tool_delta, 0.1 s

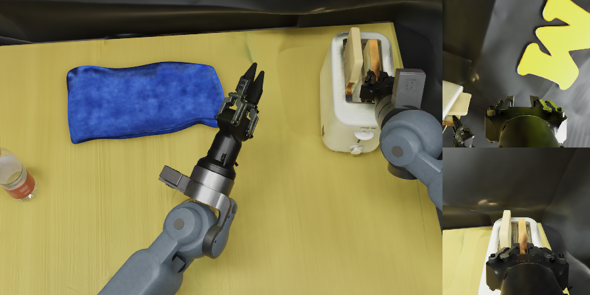R 310 1018 565, 3 64 77, 100 0 -4, 14. L 62 873 484, 38 -24 89, -40 -91 -8, 36. Camera 1195, 0 93 37, 100 0 0

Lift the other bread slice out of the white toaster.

R499501501500500500495 L500500500500500500501
